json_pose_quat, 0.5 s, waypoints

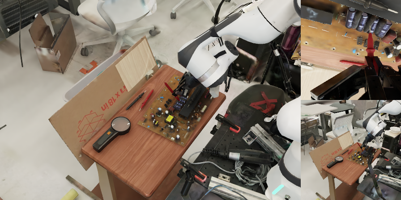R 546 -43 83, 44 27 -86, -54 84 -1, 9. Camera -7 684 1165, 43 -45 -78, -72 -70 0
{"arm": {"position": [0.546, -0.043, 0.083], "rotation": [0.259, -0.272, 0.924, 0.070], "gripper": 0.009}}

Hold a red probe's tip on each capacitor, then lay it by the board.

{"arm": {"position": [0.551, -0.029, 0.092], "rotation": [0.264, -0.278, 0.920, 0.081], "gripper": 0.000}}
